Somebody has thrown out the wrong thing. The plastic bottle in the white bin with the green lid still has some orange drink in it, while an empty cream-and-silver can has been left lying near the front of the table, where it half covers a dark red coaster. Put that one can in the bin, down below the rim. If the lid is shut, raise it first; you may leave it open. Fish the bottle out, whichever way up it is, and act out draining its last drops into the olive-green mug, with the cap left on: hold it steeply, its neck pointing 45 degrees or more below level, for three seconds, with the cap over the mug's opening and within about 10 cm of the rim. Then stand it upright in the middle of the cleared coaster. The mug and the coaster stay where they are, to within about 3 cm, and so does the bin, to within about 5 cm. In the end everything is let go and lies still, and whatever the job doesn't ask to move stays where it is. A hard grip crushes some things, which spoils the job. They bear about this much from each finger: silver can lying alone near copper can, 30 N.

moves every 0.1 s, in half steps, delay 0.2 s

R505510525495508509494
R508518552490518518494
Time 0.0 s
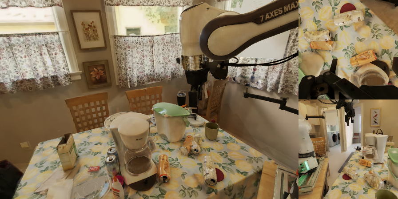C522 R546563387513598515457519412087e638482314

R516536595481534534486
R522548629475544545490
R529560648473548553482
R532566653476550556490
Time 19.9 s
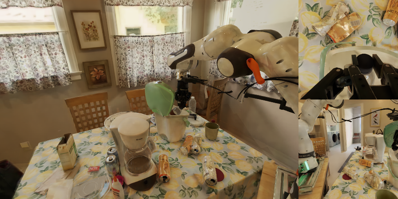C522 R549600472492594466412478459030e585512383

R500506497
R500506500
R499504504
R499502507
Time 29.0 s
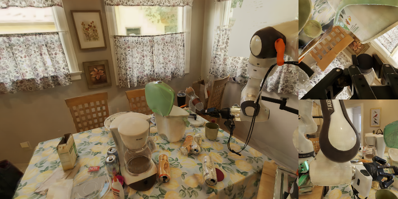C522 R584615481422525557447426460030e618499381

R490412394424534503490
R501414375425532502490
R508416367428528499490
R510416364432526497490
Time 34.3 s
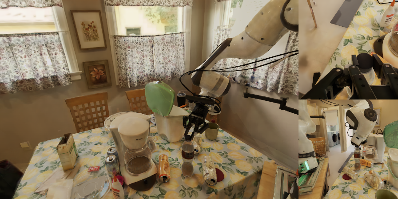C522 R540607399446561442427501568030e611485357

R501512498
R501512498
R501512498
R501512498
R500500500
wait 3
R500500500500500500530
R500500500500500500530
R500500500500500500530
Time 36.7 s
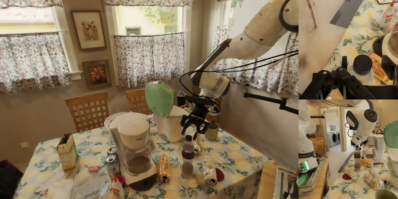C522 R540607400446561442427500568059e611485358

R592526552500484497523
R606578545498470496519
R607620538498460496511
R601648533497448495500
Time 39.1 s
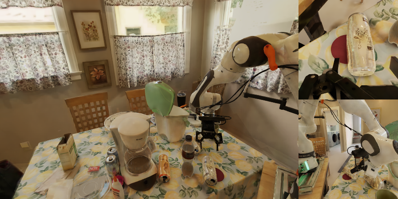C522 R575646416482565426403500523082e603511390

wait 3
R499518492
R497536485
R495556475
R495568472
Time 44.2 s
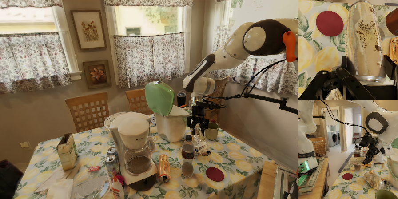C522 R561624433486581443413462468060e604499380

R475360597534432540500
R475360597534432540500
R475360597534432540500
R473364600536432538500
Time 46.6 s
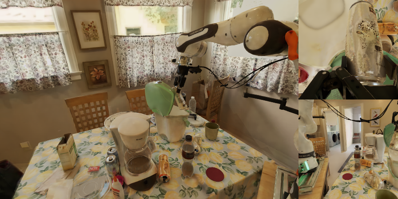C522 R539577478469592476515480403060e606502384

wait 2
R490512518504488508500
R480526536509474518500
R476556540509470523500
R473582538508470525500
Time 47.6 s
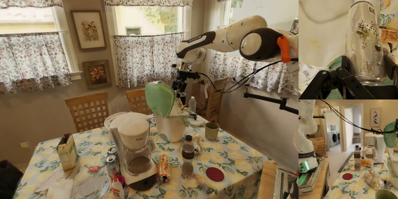C522 R537590482464590473537487408060e607509390

R469594521508480525500
R469594518508480525500
R469594518508482525500
R466594516506484524500
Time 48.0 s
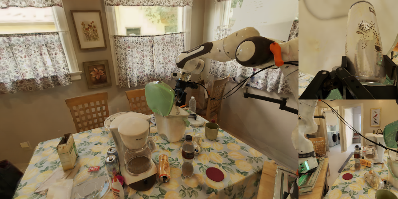C522 R535605484460587471549494413060e607516396

R466594513506488521500
R466588513506492518500
R470564511504496514500
R469554508504500511500
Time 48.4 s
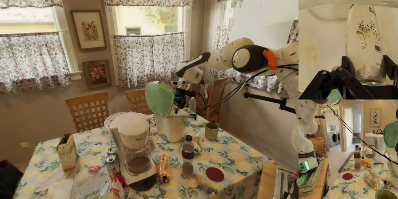C522 R533619484456584468557499418060e607523400

R471542507502502510500
R472538505504502508500
R475536505504504508500
R476532506503504505500
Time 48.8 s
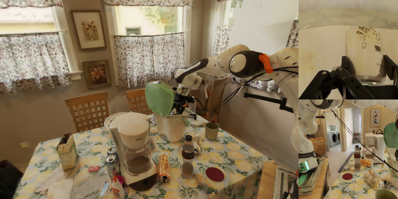C522 R531627483455583468559500419060e606528402

R478528505503504505500
R479526503503504505500
R479524503503504505500
R479524503503504505500
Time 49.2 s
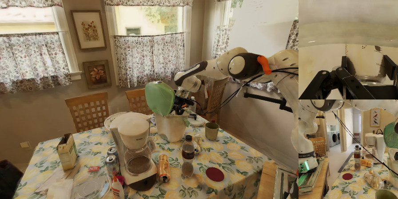C522 R530631483454583468559501419060e606530403

R479524503502504504500
R480520502
R482514503
R484510507503504505515
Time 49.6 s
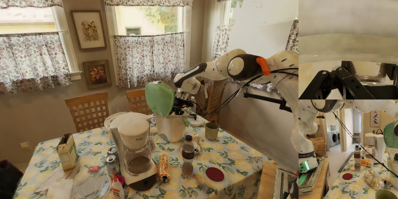C522 R529633483454583468559501419060e606531403

R484506507505504504515
R484504507505504504512
R489506504
R494506500
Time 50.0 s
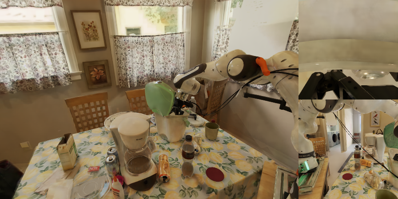C522 R528634483453582469558502419074e605532403

R501506498
R504504498
R507502498
R505500497
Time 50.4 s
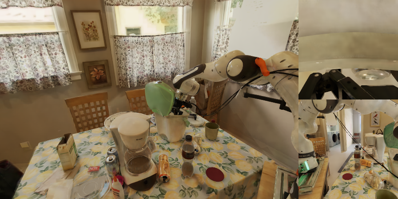C522 R526634484451582470557504418075e605532403

R504500495
R503498497
R501498496
R503496497
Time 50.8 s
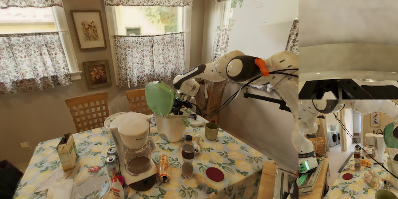C522 R527635484452582470557504418075e605532403

R503496497
R503496497
R503496497
R501496498
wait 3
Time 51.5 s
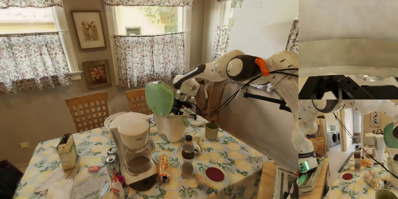C522 R527634483452582470557504418075e605531403

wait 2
R510484506
R522466511
R537440515494504498510
R550418516491508495510
R566392506472530481508
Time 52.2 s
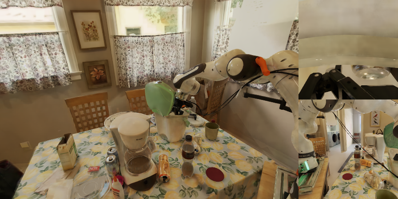C522 R529632485452583471557504418078e605529402

R576374497458552467500
R580366474444574452500
R577368455436586443500
R567392415432592435500
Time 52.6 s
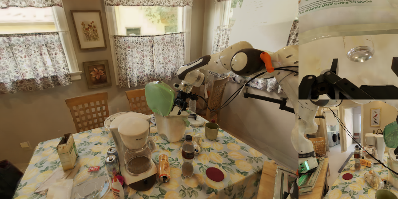C522 R540616485456584467539485409086e608522399

R556418382433594430500
R543450350435594429500
R539472328436592427500
R532496317434592426500
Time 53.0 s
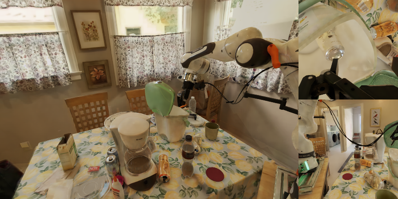C522 R549601474465584458486451414086e608512392

R529512312436592424500
R518534316437590426500
R508548318437588426500
R493558326440584425500
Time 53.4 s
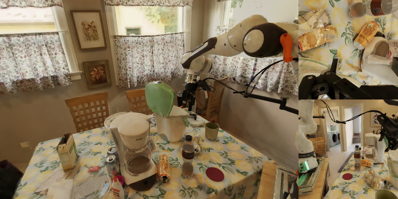C522 R552602449473579446434443450086e607502383

R482564333443582422500
R466566345447580421500
R456566355450576420500
R458552383460562432500
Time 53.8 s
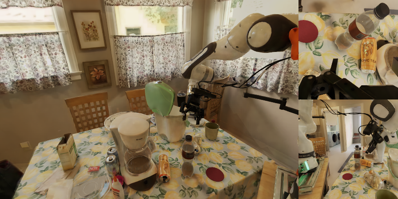C522 R550611424474570433407464499086e604498378

R464540409469548444500
R477520449481530463500
R488506477490518478500
R494498498496510486500
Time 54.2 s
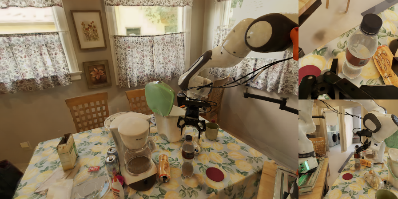C522 R545619408475564427404494528086e601497376

R495496503498506490500
R495496503499504492500
R492496501498502493500
R493498499
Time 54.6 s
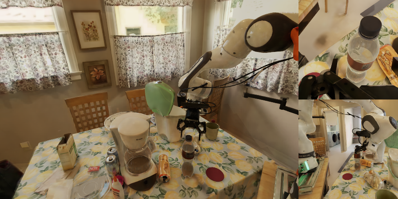C522 R545619407474563427405498532086e601497375

R494498500
R496500502
R497500503
R499500504
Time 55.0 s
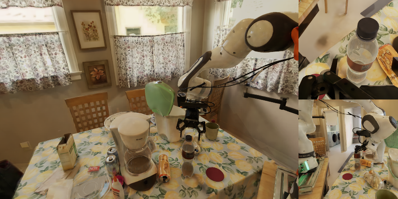C522 R544619407474564427406500533086e601497375

R499500504
R502500504
R503502503
R504502501
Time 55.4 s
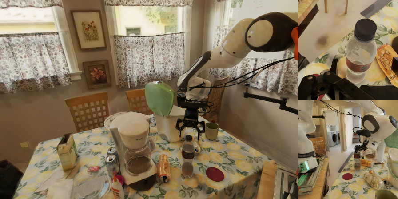C522 R543619407474564427406500533086e601497375

R504504501
R503504500
R503502500
hold
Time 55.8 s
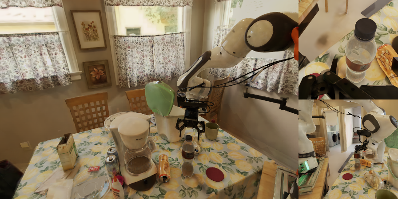C522 R544619407475564427405500532086e601497375

hold
hold
hold
hold
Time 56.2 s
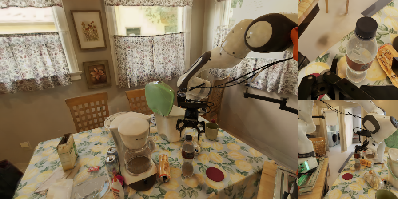C522 R544619407475564427405500532086e600497376

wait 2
R494516482
R490528468
R490532465
R488538461
R489538464
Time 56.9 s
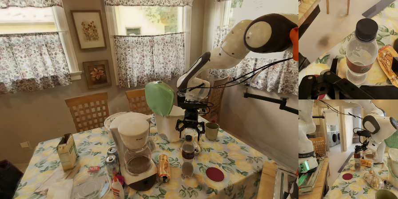C522 R543620405476562426405501531086e600498376

R487534466506504502500
R488528471506504502500
R487524476506506502500
R487522478506506502500
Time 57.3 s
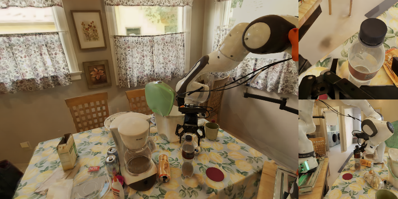C522 R543625400478562425405502530086e599498376

R487520478506506505500
R487520478505506504500
R487520478505506504500
R489518482506504505500
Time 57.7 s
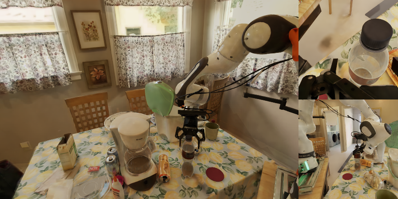C522 R542627398478563425405503530086e598498376

R489516488506504505500
R491512492506504505500
R492510494506506505460
R492510494506506505460
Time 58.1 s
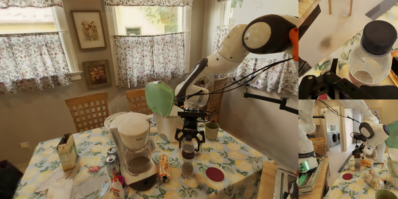C522 R541628397478563425405503530086e598498376

R492510494506506505460
R496506492505502504460
R500500494503502503460
R501500498503500503460
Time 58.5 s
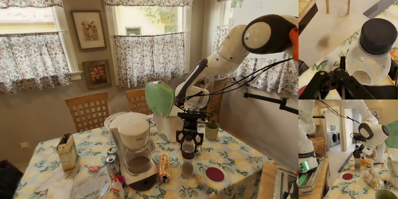C522 R540629396476563426405501532061e598498376

R501500498502500501460
R502500501502500501460
hold
hold
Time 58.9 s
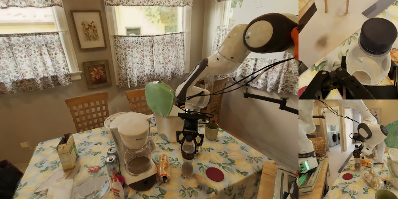C522 R540629396475564427405500533061e598498375

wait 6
R507478501
R514456502
R540442500
R563434493
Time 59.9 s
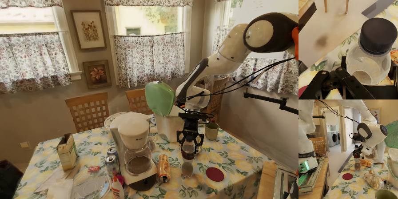C522 R541628396475564428406499533061e599497374

R590440484
R609454480494496498490
R608466479493496496490
R609472477493496496490
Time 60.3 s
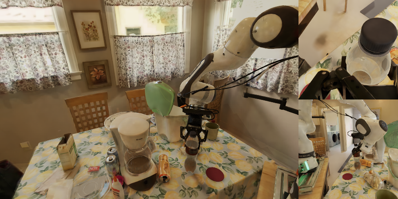C522 R549623398473565429406498534061e602493370

R606476477493496496490
R600476478493496496490
R575474480494496498490
R562480482494496498490
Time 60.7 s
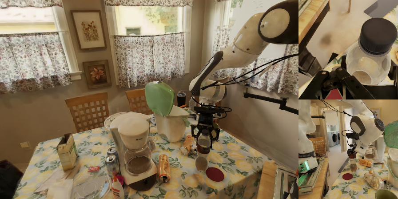C522 R563622397473565429406499534061e607491368

R554484483494494498490
R552488482494494498490
R551490483494494498490
R541494485494496498490
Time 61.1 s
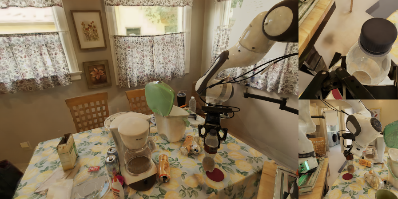C522 R570623396473565429406499534061e609490367

R534496487494496498490
R528500489494496498490
R525504489495496496490
R525508492495496496490
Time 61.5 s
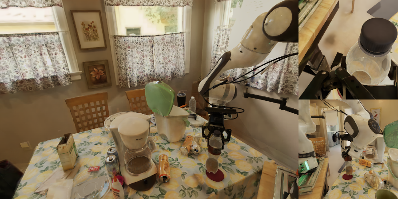C522 R573623395473564428406499534061e610490367

R524510494495496496490
R521508497495496496490
R520506498495496496490
R517502499495496496490
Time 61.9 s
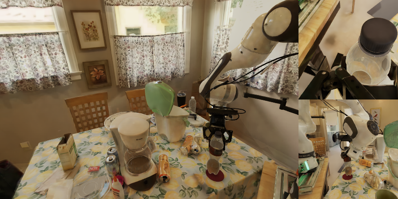C522 R574625395473564428406499535061e610490368

R517500499498496496490
R516500500498496496490
R516498500498496496490
R513498500
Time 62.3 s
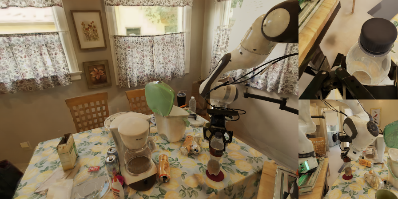C522 R575625394473564428406499534061e610490368

R507496498
R501496498
R497496497
R496496499
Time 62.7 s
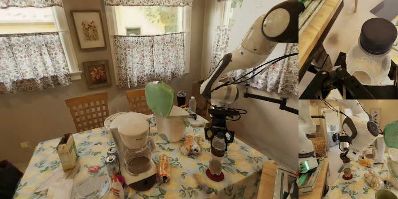C522 R577625395475564428406500533061e610490368

R496496499
R497496500
R499496502
hold
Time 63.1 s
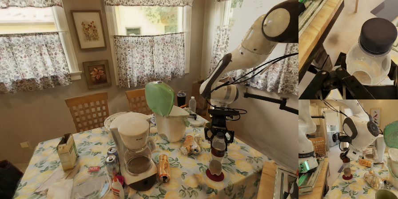C522 R576625394475564427405500532061e610490368

hold
hold
hold
hold
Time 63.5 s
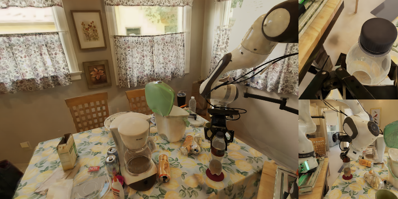C522 R576625394475563427406501533061e610490369

hold
R501508498
R501512498
R501514498
R500518500499500502490
R500522500
R499520502
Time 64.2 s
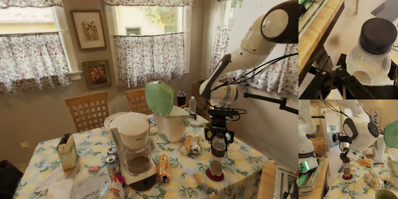C522 R577626394475563426406502533061e610491369

R497522503
R497524503
R498522506
R498518506
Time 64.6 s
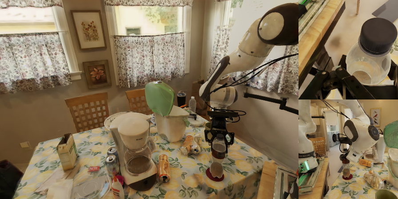C522 R577628393476561425406503533061e609492371

R500500500500500500490
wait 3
R499498502
R499494502503500503490
R497496503506500502490
R497498503507500504490
R499500502507500504490
R499502502507500504490
R499502502507500504490
R499502502507500504490
R499502502507500504490
R499502502507500504490
R497502500505500504490
R498502499505500504490
hold
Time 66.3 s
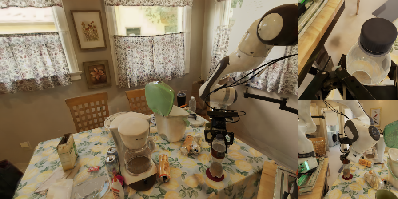C522 R577628394476562426405502533061e609492371

R498500496
R497500497
R496500499
R496500499
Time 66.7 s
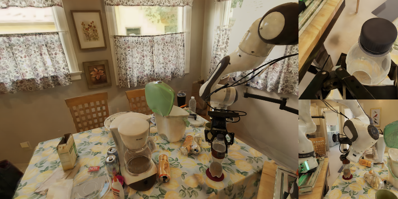C522 R577628394476563426405501532061e610492371

R496500499
R496500499
R497500500500500500526
R497500500500500500526
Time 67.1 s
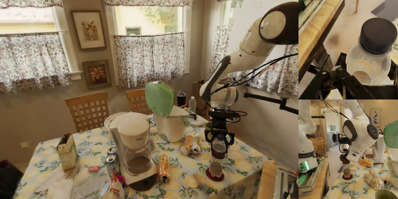C522 R577628394475563427405500533061e610491370

R497500500500500500526
R500500500500500500520
R501502498498500499511
hold
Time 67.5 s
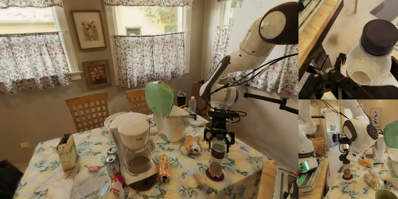C522 R576628394474563427406500533085e610491370

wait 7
R509486518
R513472534
R521452555
R528434571
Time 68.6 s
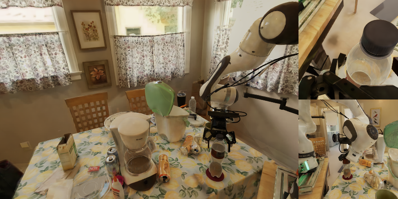C522 R576628394474563427406500533087e610491370

R535414579
R538400582
R535404569
R532416558
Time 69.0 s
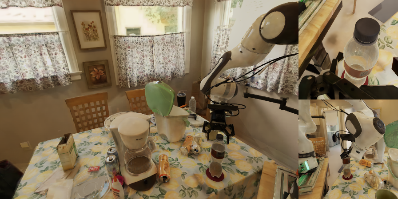C522 R579619404473563427406499534087e611491370

R524444536
R519466521
R516482509498498496500
R515490504498498496500
